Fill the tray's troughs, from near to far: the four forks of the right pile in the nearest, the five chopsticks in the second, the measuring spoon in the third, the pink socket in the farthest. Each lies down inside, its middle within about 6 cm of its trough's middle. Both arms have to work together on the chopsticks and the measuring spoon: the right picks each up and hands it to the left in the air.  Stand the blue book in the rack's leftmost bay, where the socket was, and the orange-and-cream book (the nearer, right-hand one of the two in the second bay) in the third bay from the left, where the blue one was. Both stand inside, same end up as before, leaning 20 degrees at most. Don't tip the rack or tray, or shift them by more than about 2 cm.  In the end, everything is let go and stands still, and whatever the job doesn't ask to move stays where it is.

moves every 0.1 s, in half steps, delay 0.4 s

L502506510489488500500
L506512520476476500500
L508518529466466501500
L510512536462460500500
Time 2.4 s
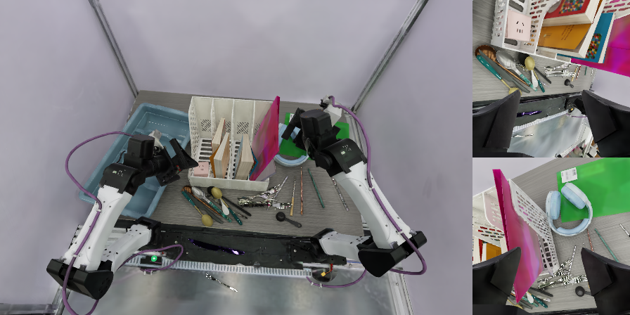C559 R557661373511553584591528470090 L462684351546567558572433520091

L507500542465454500500
L506494541467452500500
L506492538469450501500
L506498538468450503500
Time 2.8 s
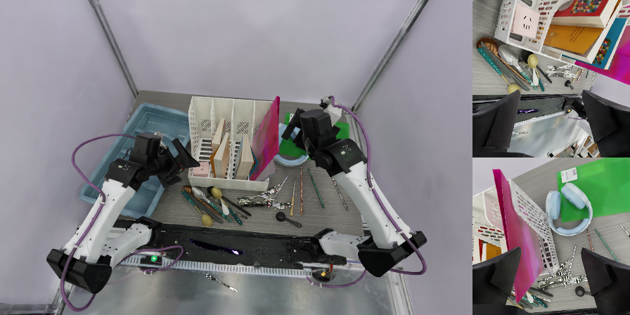C559 R557661373511553584591528470090 L464690353539577550571440537091

L506506538466448504500
L504508537468448505500
L504510537469448507500
L504510534468448508500
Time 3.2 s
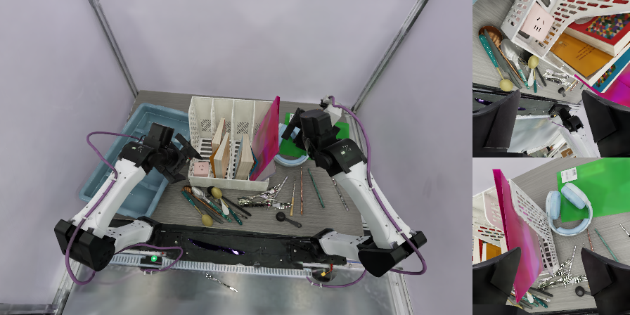C559 R557661373511553584591528470090 L465692359528587542562451562091

L503512535469448510500
L504514534468448511500
L503518532469448515495
L501522531471448517495
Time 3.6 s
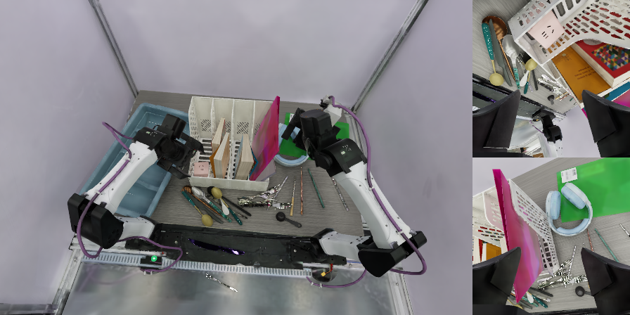C559 R557661373511553584591528470090 L467696364516594530547466581091

L503534530474450519500
L500542524478454521500
L499540521484460520500
L496522513491472516500
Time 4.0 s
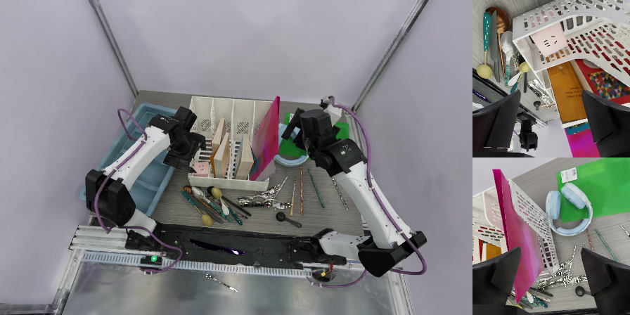C559 R557661373511553584591528470090 L469701370504598517528482594086

L496514513496480513500
L498510511500488508500
L500512511500490506500
L502514510499494507500
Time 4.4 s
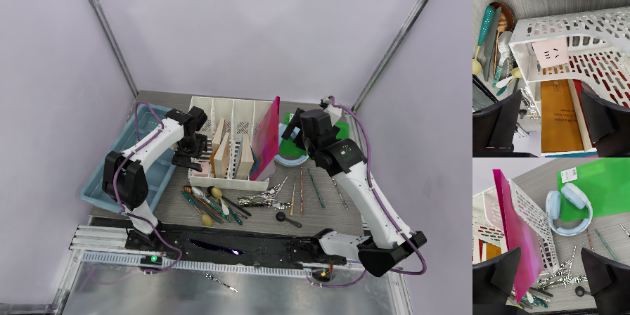C559 R557661373511553584591528470090 L470709373494600506512495599086

L502516510500494506500
L502518507499496507500
L502518507499496504500
L499520504497496506500
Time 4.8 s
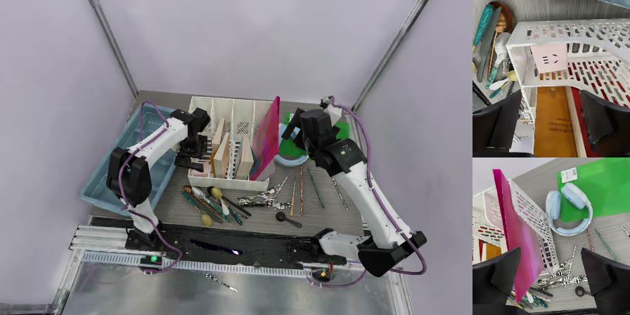C559 R557661373511553584591528470090 L470711374491599505507495600086

L497518503497496506500
L496516499497496506500
L493512496497498506500
L493510493496498507500
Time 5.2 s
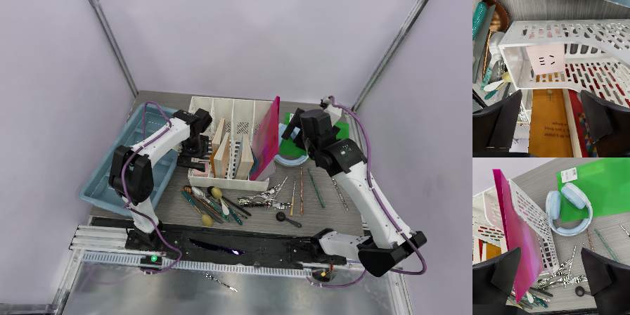C559 R557661373511553584591528470090 L471713375491599506506495600086

L491510492495498506500
L493508493495498506500
L493508493495498506500
L494504492496500504500
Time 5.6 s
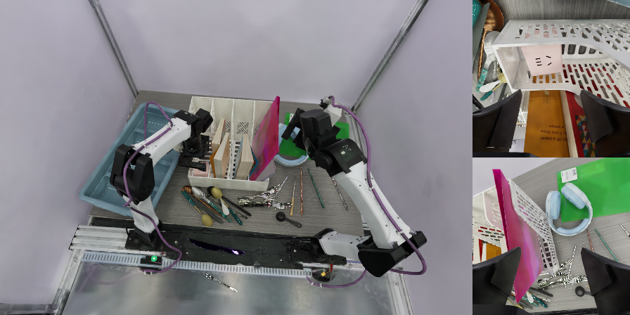C559 R557661373511553584591528470090 L471714376491599507505494600086

L495500493
L497498494
L498498496
hold
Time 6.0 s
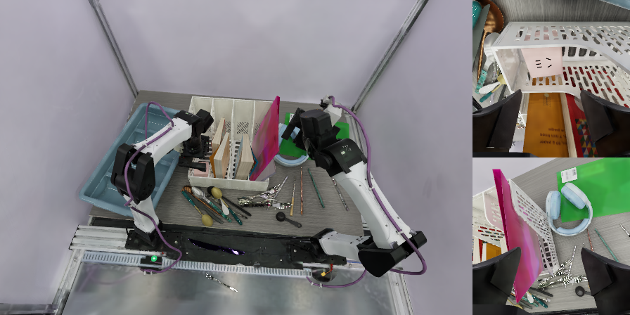C559 R557661373511553584591528470090 L471715376489599506505495600086

hold
hold
hold
hold
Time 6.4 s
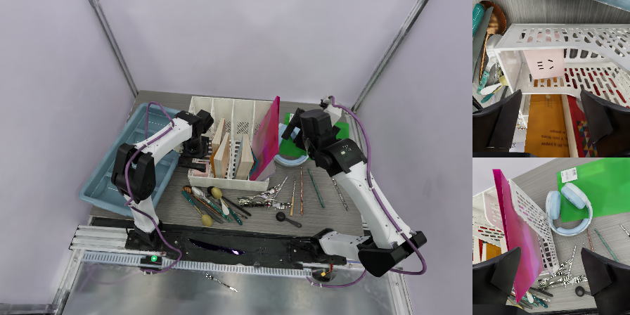C559 R557661373511553584591528470090 L471715376489599505505496600086

L497516494
L494534489
L494546492
L500540503
L508524515510500495500
L508520515510500495500
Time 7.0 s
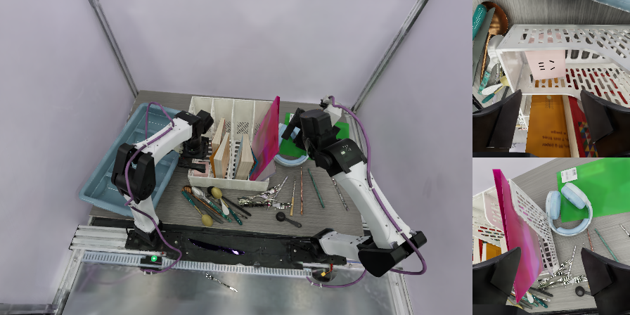C559 R557661373511553584591528470090 L470718373487599502505499600086

L506520514507500495500
L505522510506500497500
L503522508506500497494
L505524507503500497494
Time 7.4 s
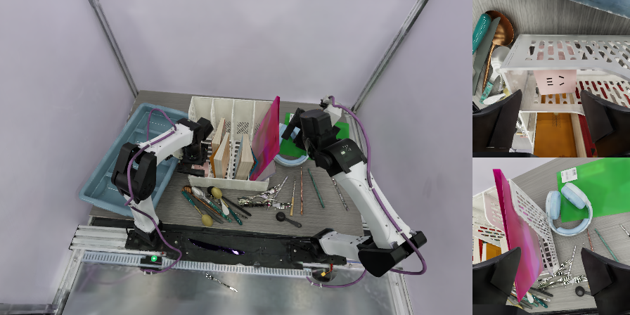C559 R557661373511553584591528470090 L469724372487599502505499600086

L503520506
L505518507503500497494
L503522506501500499494
L503522506
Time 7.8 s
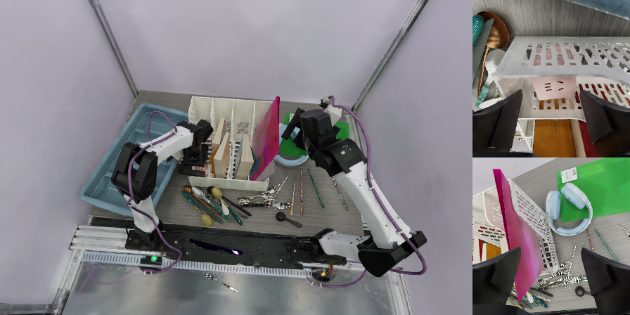C559 R557661373511553584591528470090 L469726373487599503505497600080

L505522510501500499495
L506524511
L506520508501500499495
L505516507
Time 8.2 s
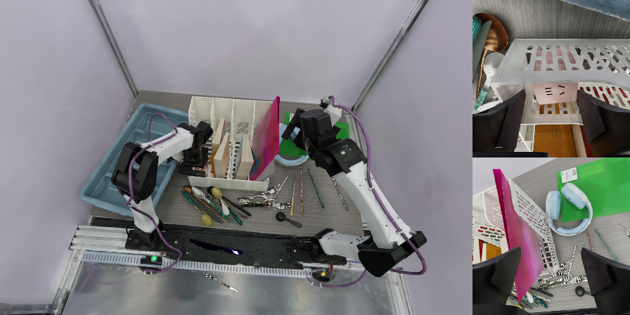C559 R557661373511553584591528470090 L469728373488599504505497600075

L503512506
L503510506
L503510506
L502508504
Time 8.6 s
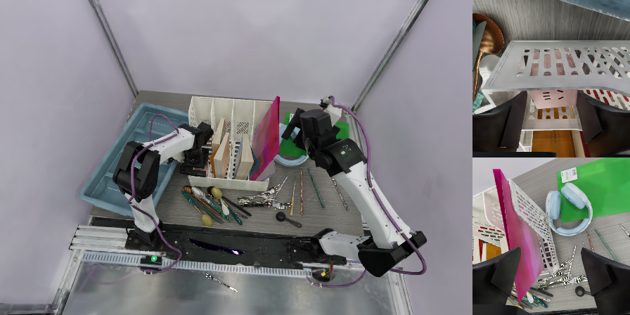C559 R557661373511553584591528470090 L469730373488599504505497600069

L502506504500500500479
L503502503500500500479
L501500501500500500485
L501500501500500500487
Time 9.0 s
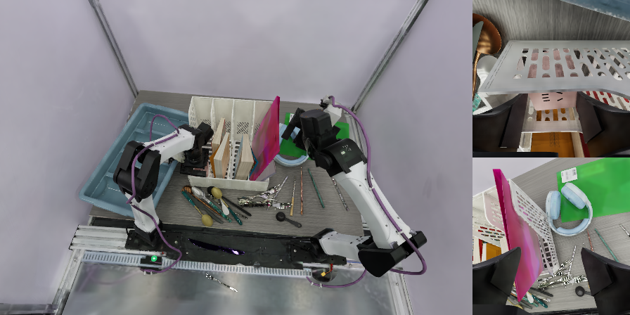C559 R557661373511553584591528470090 L470731374488599504505496600069

L501500501500500500487
L501500501500500500487
L501486501
L501472501
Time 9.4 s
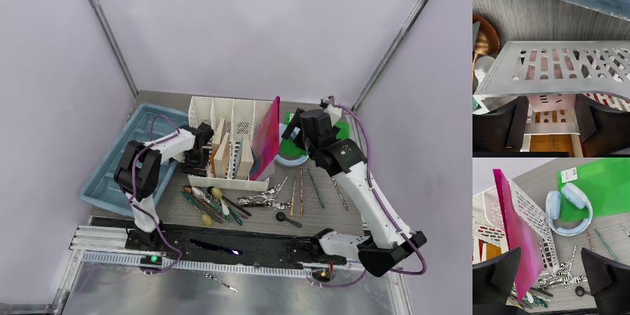C559 R557661373511553584591528470090 L470731374488599505505496600062

L501438501
L502404504
L503366506
L501342501
L480342495501512499490
L460348490500524500490
L446380488499538501490
L437404491499548501490
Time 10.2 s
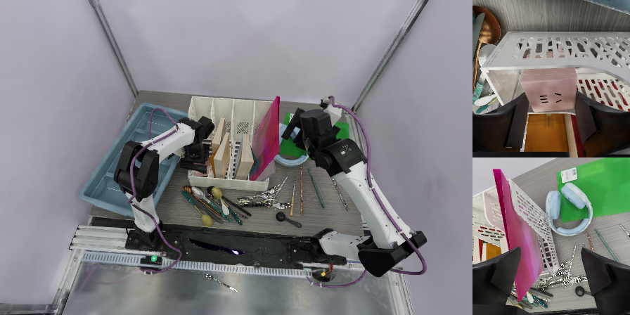C559 R557661373511553584591528470090 L471719377488599505505496600062

L433426493499556504490
L436432495502562504490
L438434502504566504490
L435438508506566505490
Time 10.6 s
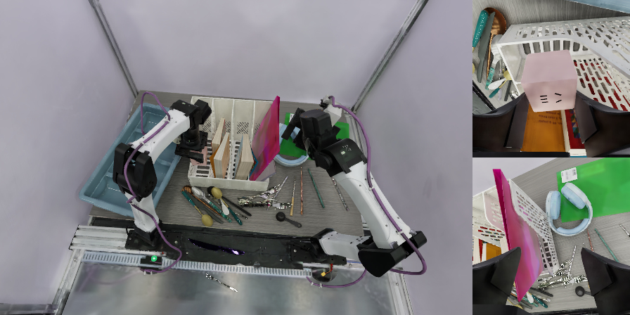C559 R557661373511553584591528470090 L467704378488599505516497599062

L433442514509566505490
L431446518510566507490
L432450524510566507490
L433450531512568508490
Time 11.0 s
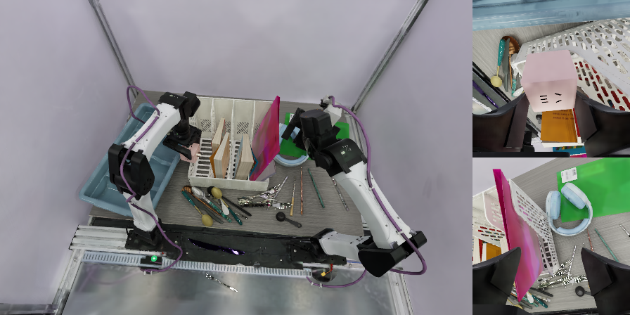C559 R557661373511553584591528470090 L459699379488599506542500591062

L434454539512568508490
L434462548512568508490
L433468558514566508490
L433470569517566505490
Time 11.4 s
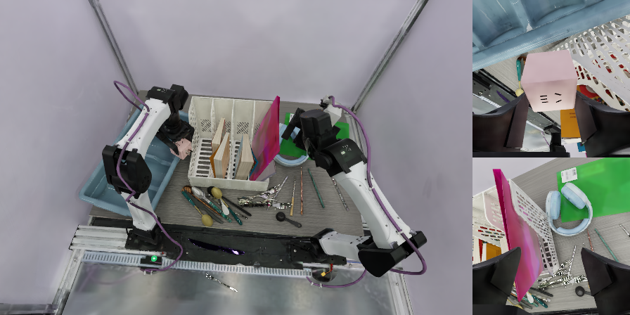C559 R557661373511553584591528470090 L450695382489599511566499576062

L441474584523560502490
L451476597527556498490
L463478596528550496490
L466482599531544496490
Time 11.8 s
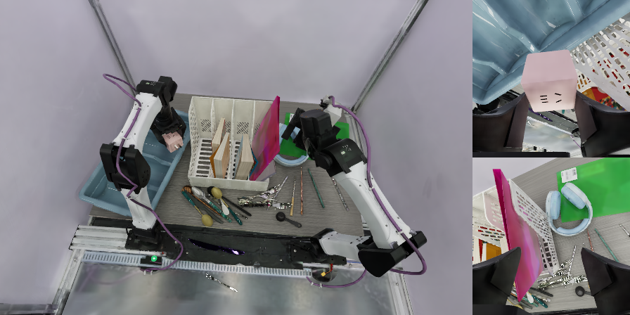C559 R557661373511553584591528470090 L440693389489598515584502554062

L466482602534540496490
L462480609534536496490
L470476592532528497490
L465476593534528499490
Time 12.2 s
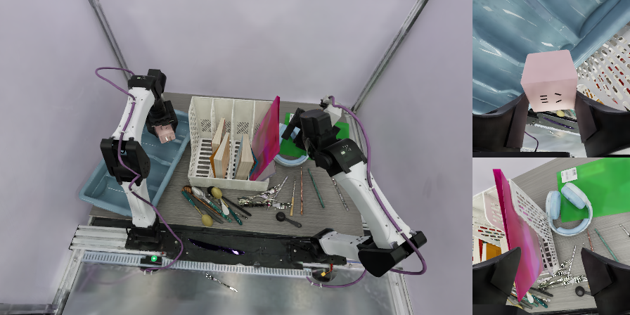C559 R557661373511553584591528470090 L433695400493597521594500534062

L461476589535528500490
L453474601538530500490
L458472592537524499490
L454474591537526501490
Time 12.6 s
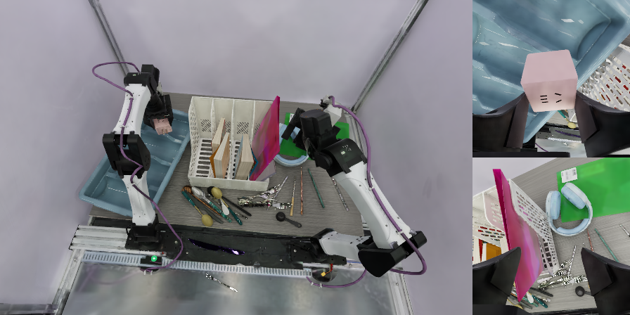C559 R557661373511553584591528470090 L428698411496596528597497522062

L454474591537530504490
L447472601541534505490
L455468589538528506490
L474492569526532505490
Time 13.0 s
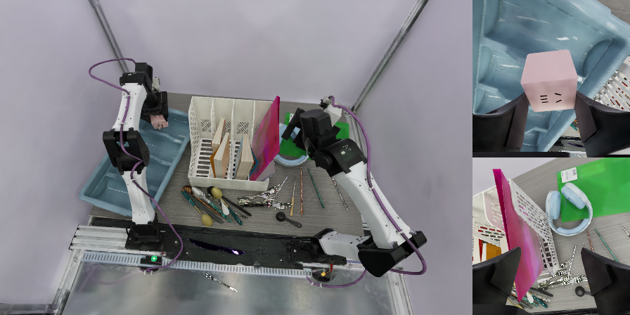C559 R557661373511553584591528470090 L421701420499594535599497512062

L495512550513540507490
L507504542513536504490
L522514526503536503490
L534518510496534502490
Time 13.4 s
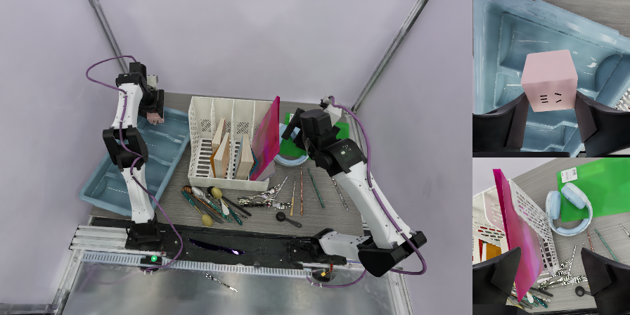C559 R557661373511553584591528470090 L415705429501591541600499501062

L541512505497532500490
L544522503496528499490
L538522500497524497490
L527526500497518497490
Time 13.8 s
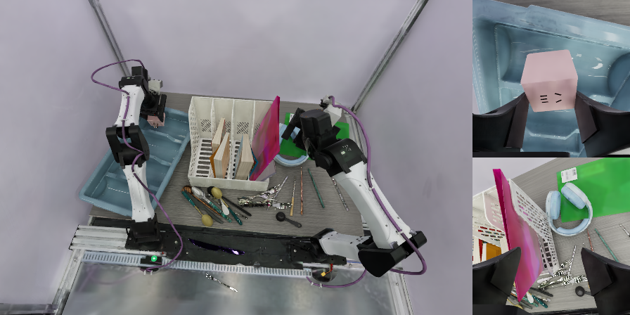C559 R557661373511553584591528470090 L415714430504594535599501487062

L521532498497516497490
L516524504500512497490
L513518509504510496490
L511506518510508495490
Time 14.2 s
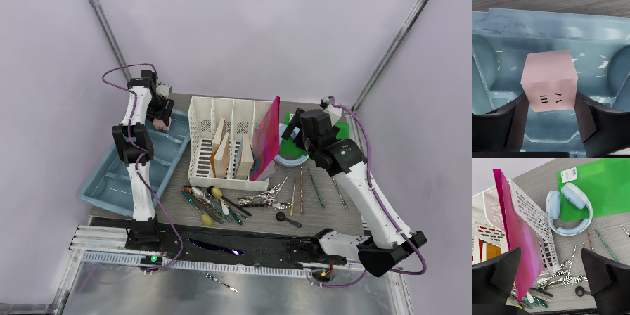C559 R557661373511553584591528470090 L420719429506596528597501476062

L509504519513506495490
L509504519513506495490
L508502515510504495490
L507498510510504495490
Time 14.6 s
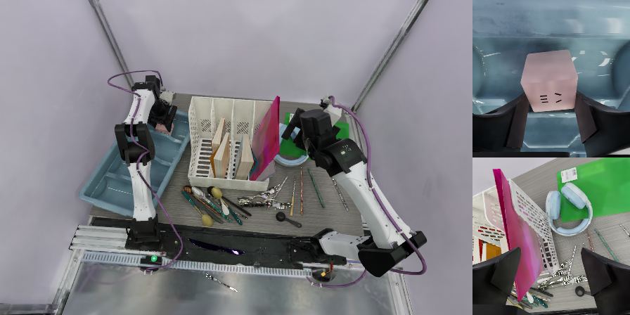C559 R557661373511553584591528470090 L421726427506597523596500473062

L509500508507504495490
L507500510507504495514
L507498510507504495514
L506498508505504494513
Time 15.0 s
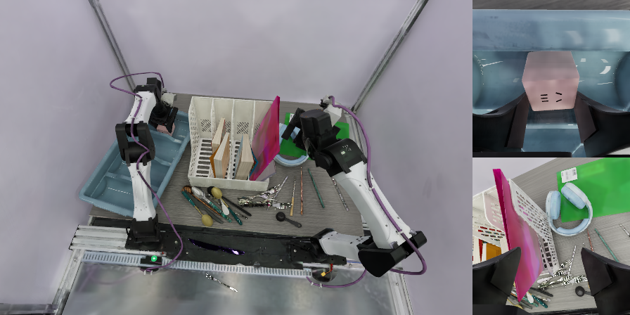C559 R557661373511553584591528470090 L421728428506597525596501472061

L507494510507504495500
L508490512508504494500
L508490512508504494500
L506488511507504495500
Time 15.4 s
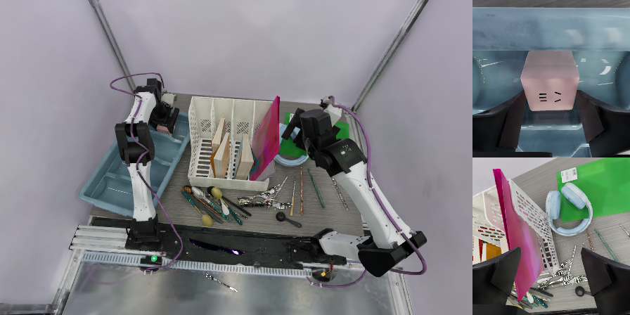C559 R557661373511553584591528470090 L421729428507597525596500472074

L505486510506502497500
L505486507
L502486507
L500488506
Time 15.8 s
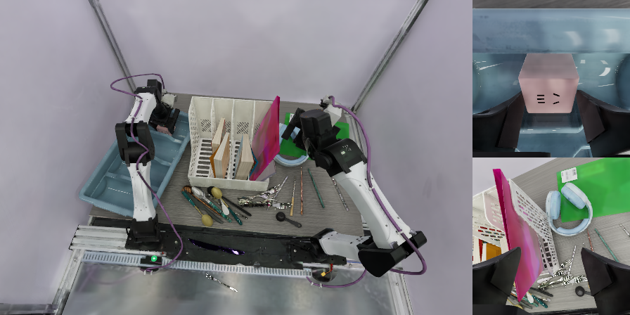C559 R557661373511553584591528470090 L422730428508596526596500472074

L499488504
L499488504
L499488504
L499488504
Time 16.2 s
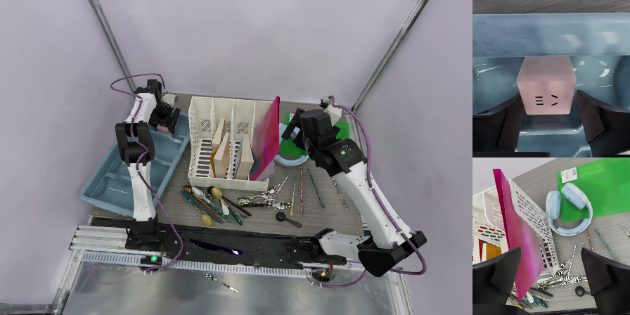C559 R557661373511553584591528470090 L423730429509596526596499471074

L499488504
L499488504
L499488504
L499490504
L499492501
L500494500
L499496499
L499494499
L499496499
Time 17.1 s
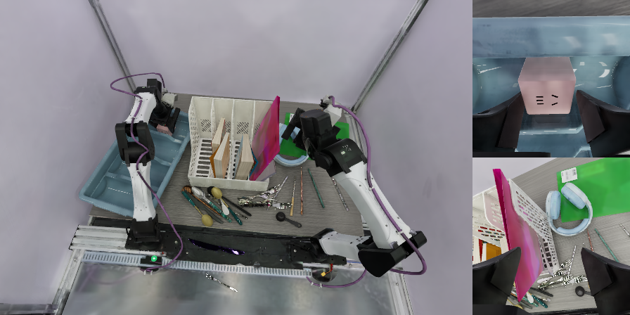C559 R557661373511553584591528470090 L423729429509596527596499471074

L499496499
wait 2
L500504497
L500504497
L499504499
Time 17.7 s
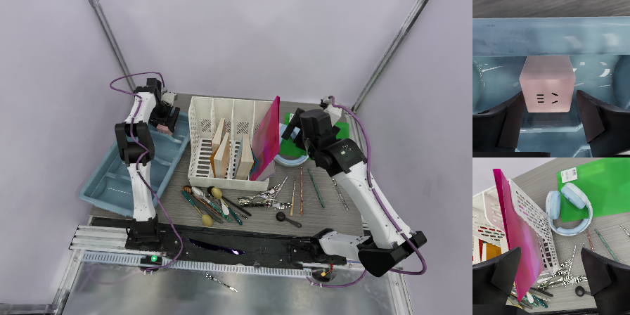C559 R557661373511553584591528470090 L423728429509596528596499471074

R524520500493498490493 L500478492
R547540502482494481493 L499450486
R550544502479492478495 L499442483
R557552498476490475491 L501420479503500500500
R552556494474486476492 L505410472
R556566492469484474494 L507406463501500499500
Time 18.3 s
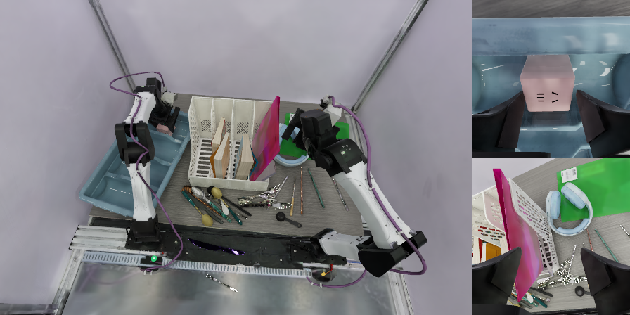C559 R559662373511555583592526470084 L423727429509596527596499471074

R563568488468482476490 L517406458503500500500
R563568482467480477491 L524414451504498498500
R561570478465478479493 L530418446506498500500
R542552481474480484500 L527450457
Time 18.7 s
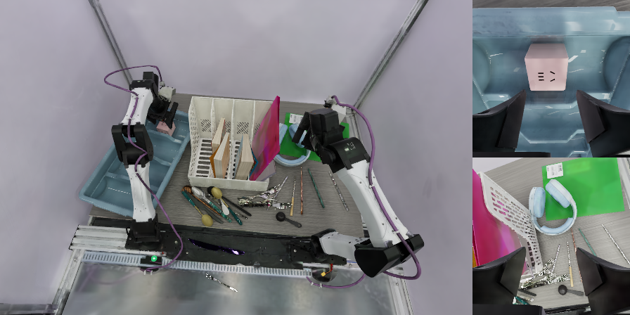C559 R569668373516561577594514470075 L423714427509595531596500471074

R542552476474476487489 L526468451499496499500
R546554471473474491489 L525480447499494499500
R561564464470474491492 L530480435499492499500
R544548467476478494500 L524478457504494498500
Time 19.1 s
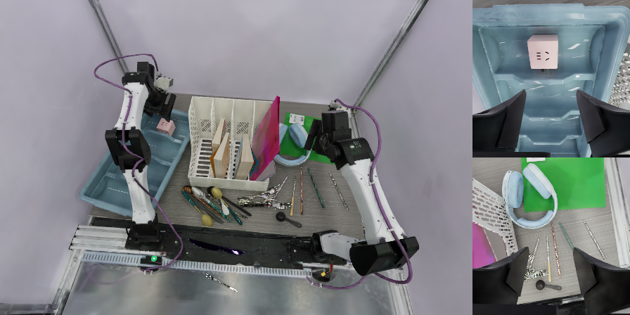C559 R579676371518570569596501474066 L426697422509591539595503470074

R538548465477474495490 L525466461513494498495
R538546462479470497490 L525472458513494498495
R553556454476470497492 L528480444511492497500
R542544460480476498500 L525488461510494498500
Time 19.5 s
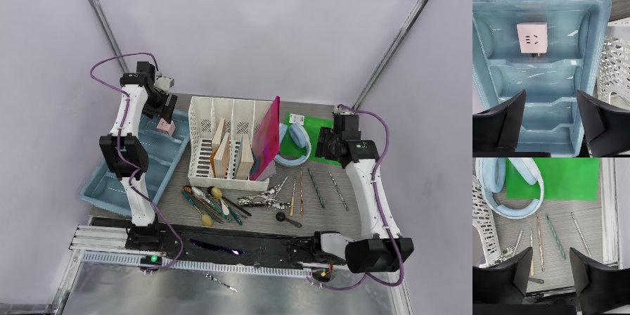C559 R588684367517578561598494480056 L430691413510591540596503471074

R534540460483472501490 L522492458513494495500
R534542458483468503490 L520500455513492495500
R548554449480468504492 L522510438513492495500
R534546458483474503500 L518506457510494495500
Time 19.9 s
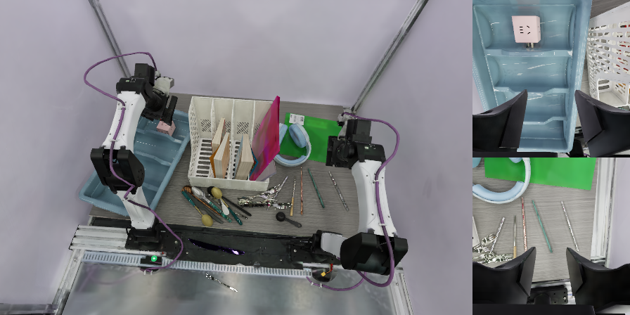C559 R597691361514584553599491489046 L434683403510588547596504473069

R528546458482470505490 L527504459514492494495
R527550457482466508490 L532508462515490492495
R539560446479466511492 L543524447512488492500
R528552455482474511500 L534520463510490493500
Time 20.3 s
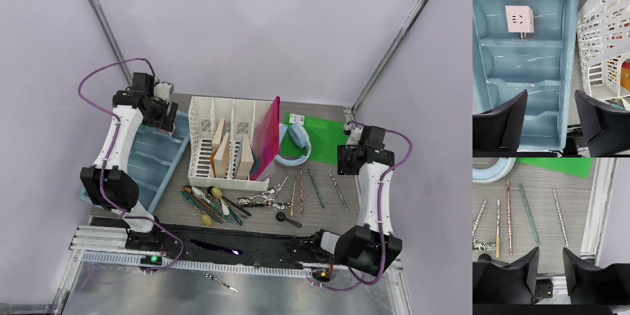C559 R605697355510587548599490498036 L437681392511584553596503474069

R514546458489470515491 L545508481510486493500
R505540459498470517491 L555508494505480494500
R509544449501472520494 L573518492501478496500
R500536459499478518500 L586518501496478496493
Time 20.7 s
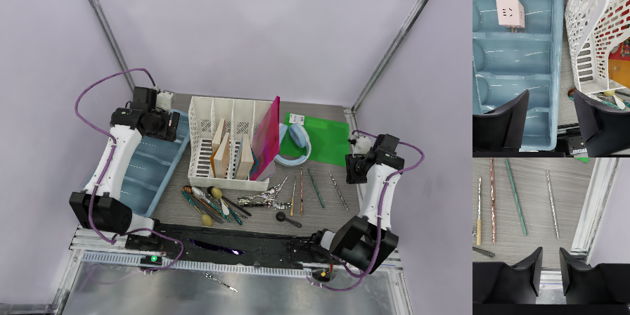C559 R612703348504591541599492508026 L443679382514578560597502475065

R485522481501480514500 L580514517494472497493
R476512497502482513500 L576508532493468499495
R477510498500488511500 L554510536493472502500
R479512497499492513500 L555514532493474505500
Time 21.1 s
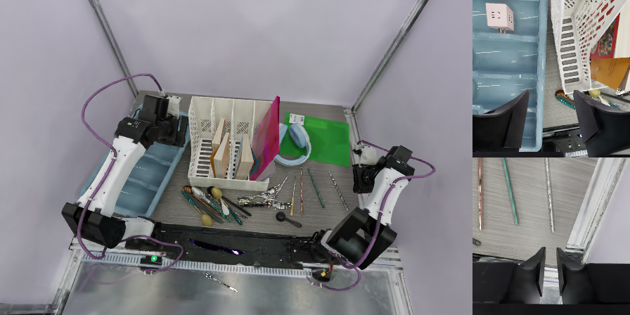C559 R617708342498592540599496515017 L454677378516575564597499477063

R477512495499494513500 L558518523495474506500
R480510495498496511500 L576516527496476507500
R484508496499496507500 L563520523496480507500
R493502499 L559526519498480509500
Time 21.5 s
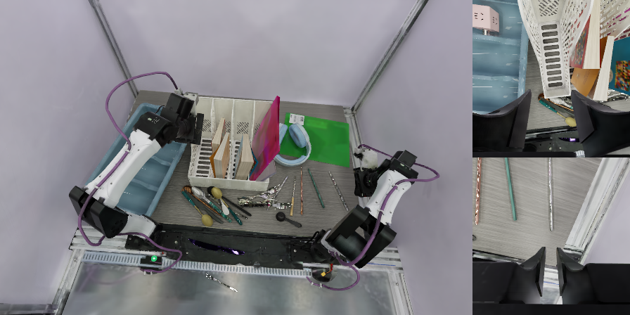C559 R617708342495591541598496521017 L466676380512576564599497485058

L559526516499478510500
L576522515502480510500
L563524515500484508500
L560532509502482510494
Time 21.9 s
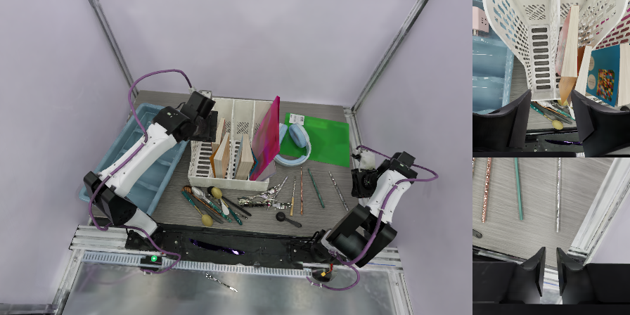C559 R614709341489591540597501523017 L477675381509576565599497490058

L558534505505482510494
L575530504507482510495
L564530505506486508500
L561540513505484510500
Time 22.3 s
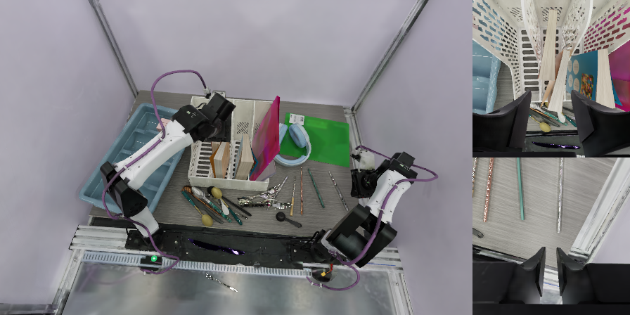C559 R614709341489591540597501524017 L488675381506575566600498493057

L550544519505484510500
L553542525507484510500
L553546519506488511500
L537540516505490510500
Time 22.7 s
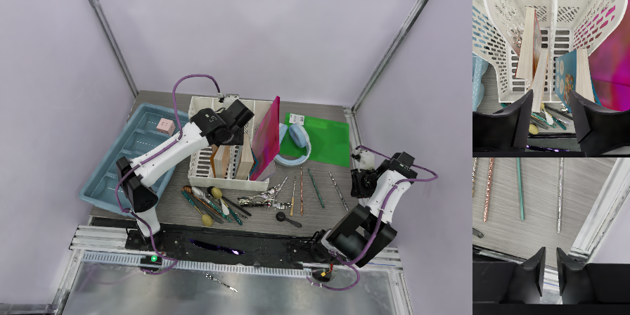C559 R614709341489591540597501524017 L500676379505573568600497496052

L526538522505490510500
L518536525505490510500
L521536527505492510500
L522540526502492510500
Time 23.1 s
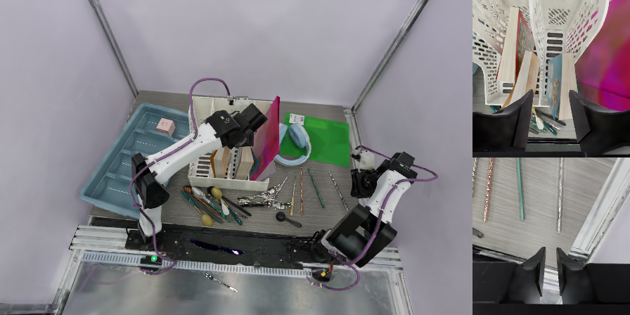C559 R614709341489591540597501524017 L508679380503571570600497499052

L522540526502494510500
L524538525503494508500
L519538523502494510500
L519536523503494508500
